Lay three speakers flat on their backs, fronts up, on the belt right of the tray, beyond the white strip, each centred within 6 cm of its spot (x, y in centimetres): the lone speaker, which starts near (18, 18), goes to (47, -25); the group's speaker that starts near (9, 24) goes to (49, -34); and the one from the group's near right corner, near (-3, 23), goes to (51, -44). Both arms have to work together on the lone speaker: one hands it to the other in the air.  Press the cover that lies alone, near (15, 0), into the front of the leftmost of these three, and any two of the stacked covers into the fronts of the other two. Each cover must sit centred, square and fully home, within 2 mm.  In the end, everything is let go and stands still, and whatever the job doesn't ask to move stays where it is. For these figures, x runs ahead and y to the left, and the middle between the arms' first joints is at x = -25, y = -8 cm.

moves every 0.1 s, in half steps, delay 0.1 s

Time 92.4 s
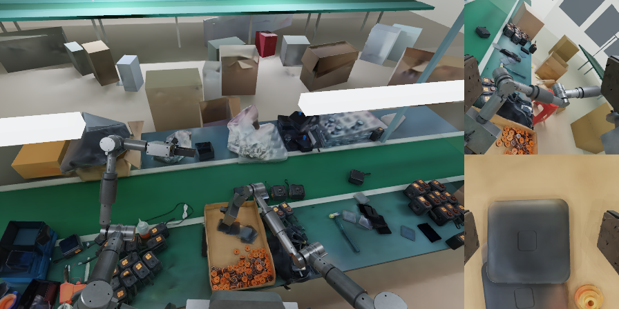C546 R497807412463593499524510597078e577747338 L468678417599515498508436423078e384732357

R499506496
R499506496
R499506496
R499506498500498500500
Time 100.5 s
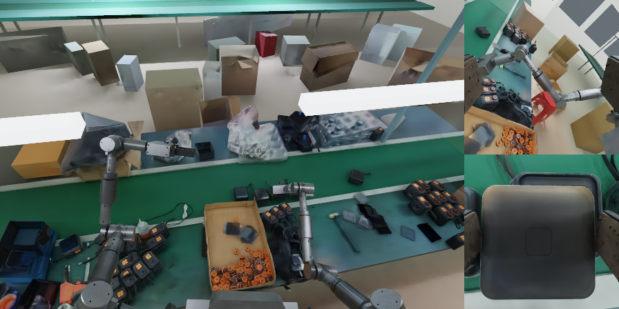C546 R580799461496584554600499509073e590758331 L468678417599515498508436423078e384732357

R506502513
R505502511
R507504517
R507502515
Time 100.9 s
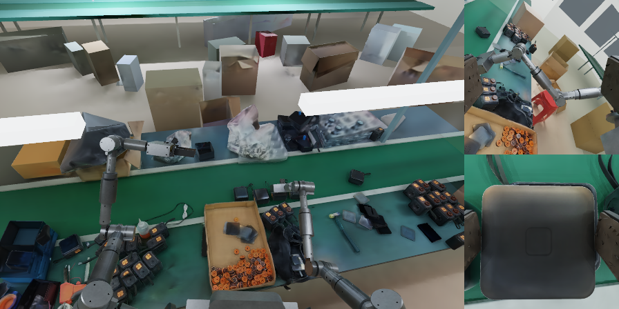C546 R581800464496584554600499509073e592757334 L468678417599515498508436423078e384732357

R505506511
R505510509
R504508505
R503508503
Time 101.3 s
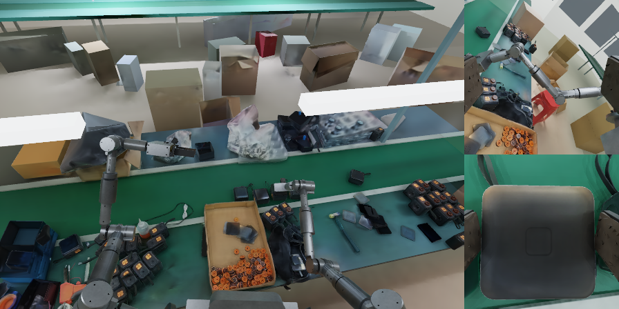C546 R582802466496584554600499509073e593756335 L468678417599515498508436423078e384732357

R503510503e515504502
R505510503e515504502
R505508503
R503508501
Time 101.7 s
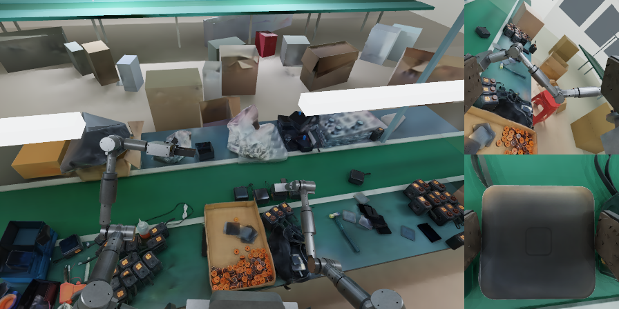C546 R583803466496584554600499509073e595756336 L468678417599515498508436423078e384732357

R503508501
R503508501
R502504499
R500500500500500500514
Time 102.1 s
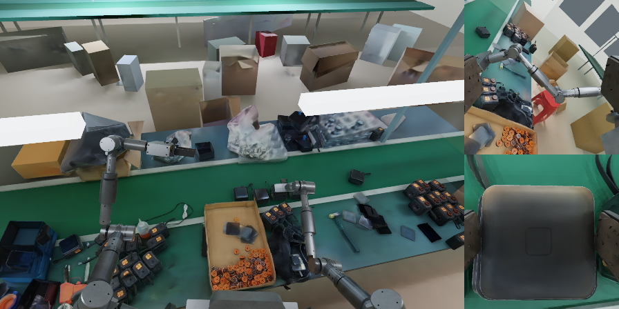C546 R584804467496584554600499508073e595756336 L468678417599515498508436423078e384732357

R500500500500500500505
hold
hold
hold
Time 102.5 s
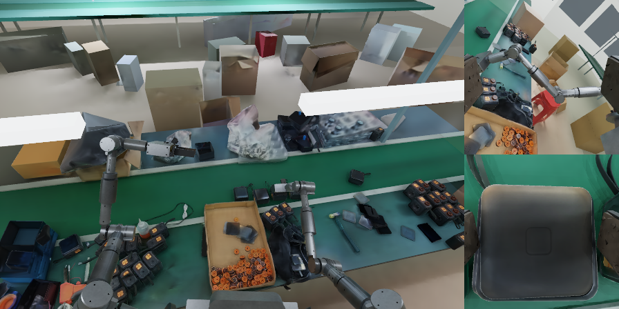C546 R584804467496584554600499508078e595756336 L468678417599515498508436423078e384732357

hold
R500494500497500499500
R500488500494500500500
R499484503494500500500
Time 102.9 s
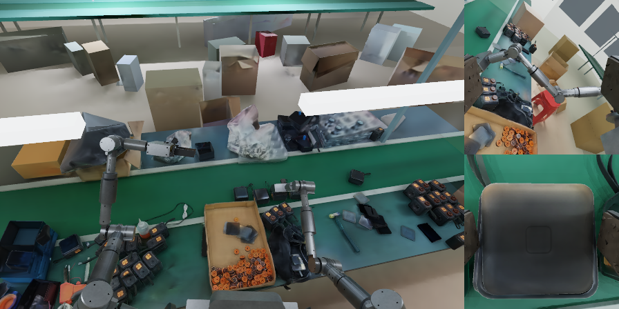C546 R583803467496585552600499509078e595755337 L468678417599515498508436423078e384732357

R501484502494500500500
R501490502
R501496502
hold
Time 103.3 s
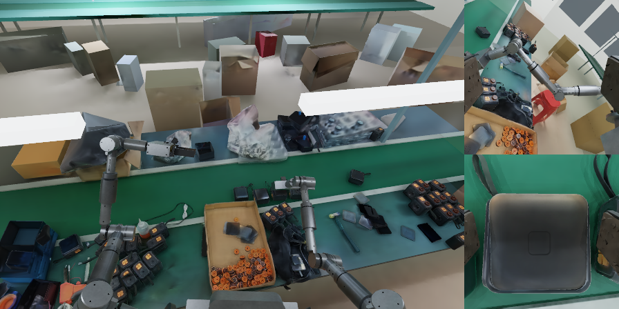C546 R583801467496586550600499509078e595752340 L468678417599515498508436423078e384732357

hold
R500502500490500501468
R499504498478500503468
R501500502486502502486
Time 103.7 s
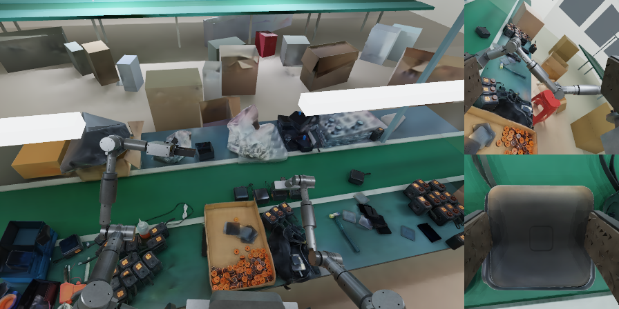C546 R583803466495590543600501509050e596750342 L468678417599515498508436423078e384732357

R501502504
R500504500
R502506499
R502506499
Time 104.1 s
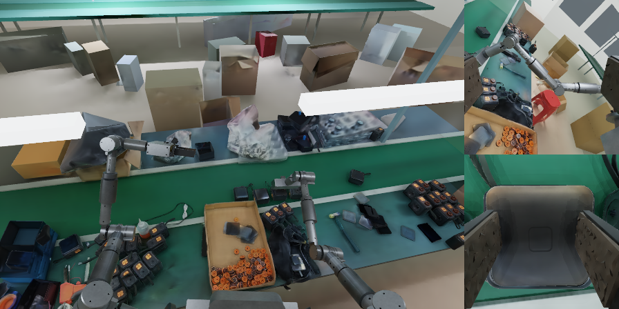C546 R583803467495591541600502508048e596747345 L468678417599515498508436423078e384732357

R500506500
R500506500
R500506500e513502500
R500506500e513502502
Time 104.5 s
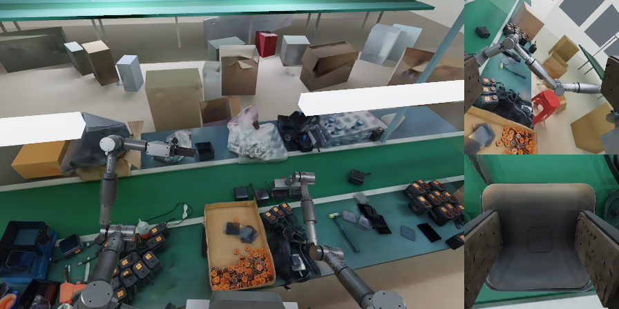C546 R583804467495591541600502508048e597747345 L468678417599515498508436423078e384732357

R502506499
R501508497
R501508497
R501506497
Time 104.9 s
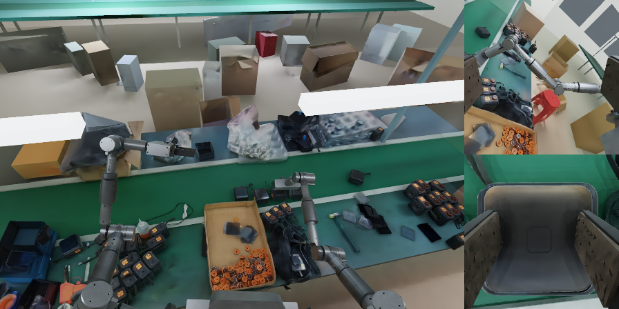C546 R583805467495591542600502508047e598747345 L468678417599515498508436423078e384732357

R501506497
R501508496
R501506496
R501504497
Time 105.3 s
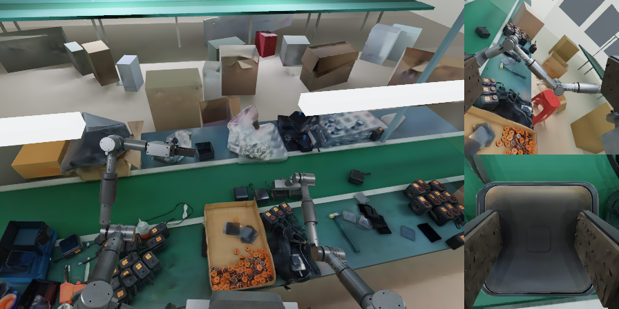C546 R583805467495590542600502508047e598748344 L468678417599515498508436423078e384732357

R501504497
R501504497
R501504497
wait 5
R502504499500502500500
R501504497
hold
R495492504
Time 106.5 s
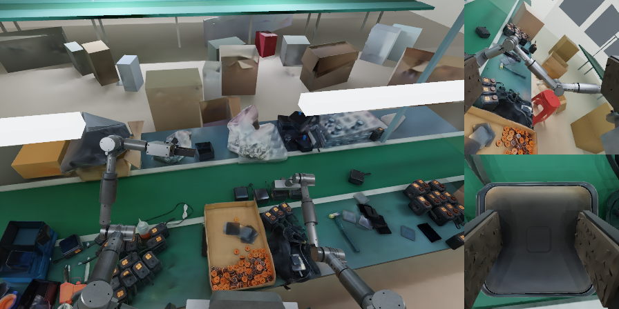C546 R583805467495590543600502507047e598748344 L468678417599515498508436423078e384732357

R488480510502500499500
R491478505
R495478497
R494462481500496500500
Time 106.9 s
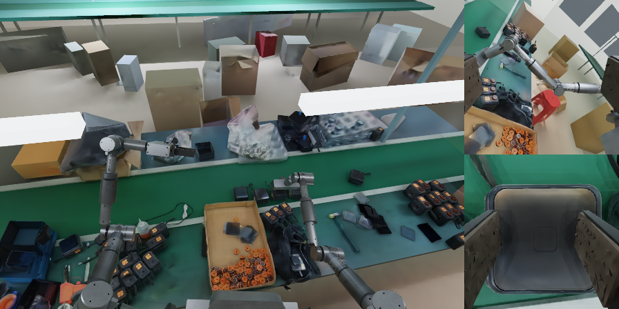C546 R582803467496590543600501507047e597748344 L468678417599515498508436423078e384732357

R490444468498492501500
R482430449498490501531
R480422435500488500531
R479426433500488500513e502522479
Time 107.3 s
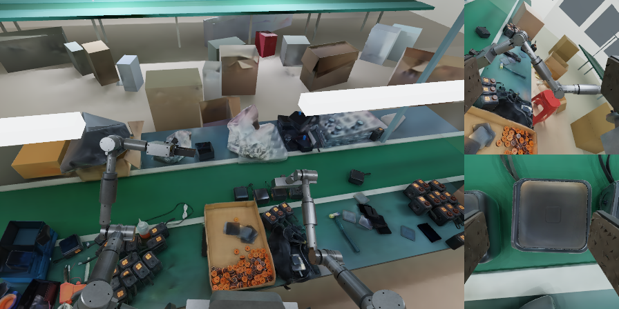C546 R579788457493591542599502514079e595751341 L468678417599515498508436423078e384732357

R481434439498490501500e505514488
R488454460498492501500
R492470475
R496486489
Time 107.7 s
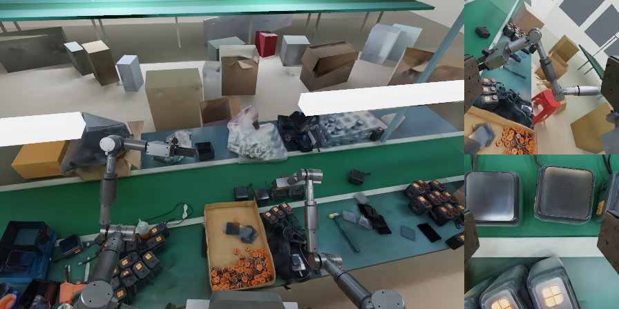C546 R576777447490591540598502520078e595753339 L468678417599515498508436423078e384732357

R499496496
hold
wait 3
R489504499499494498500e498498501
R458516492497480497500e492496500
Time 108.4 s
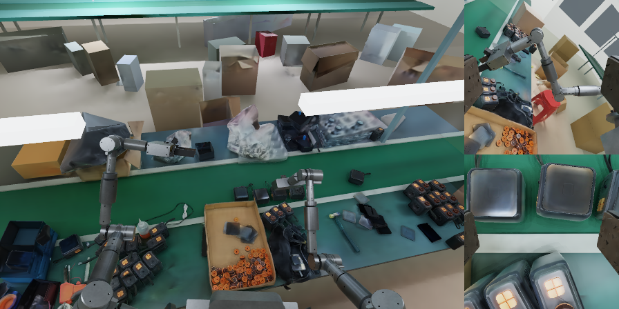C546 R576777447490591540598502521078e594753338 L468678417599515498508436423078e384732357

R416532480492462496500e484494501
R383544467491446497500e475492501
R359554452489434497500e469490501
R351558438489428497500e466488500
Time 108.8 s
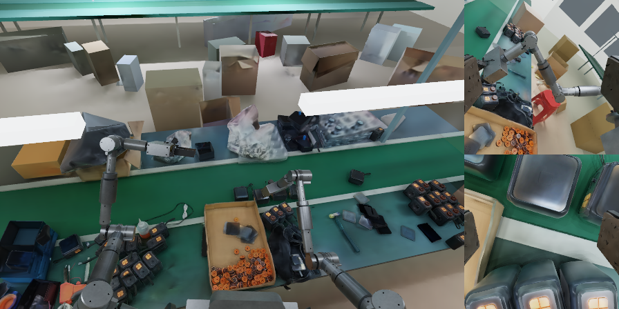C546 R553786440479594527582501557078e590752338 L468678417599515498508436423078e384732357

R346560422489422497500e465486501
R356558413489424499500e464486499
R371554410490428503500e468488497
R391546412491436505500e470488497
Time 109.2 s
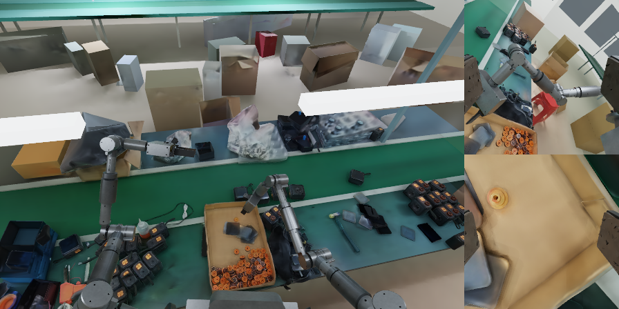C546 R522799422470595505538507592078e583749338 L468678417599515498508436423078e384732357

R417538423493448504500e474490498
R439528439495460504500e480492498
R465516463496478501500e489494499
R488504487500492500500e496498501
